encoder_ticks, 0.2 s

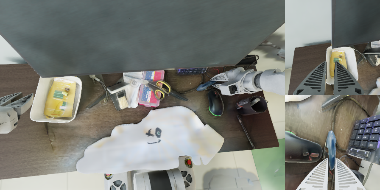R joints -23 -50 -57 -74 -25 0 59, 657 -295 20, 35 12 -93, 88 30 37, 18. L joints -78 83 162 -100 -95 39 1, 588 438 205, 57 -12 -81, -19 -98 1, 25. Camera 398 158 772, 28 -14 -95, -11 -99 11
1792,1483,1400,1208,1768,2051,2724,18,1157,2991,3893,913,966,2494,2062,25

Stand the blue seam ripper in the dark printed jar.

1790,1482,1401,1204,1767,2049,2723,33,1157,2991,3893,913,966,2494,2062,26
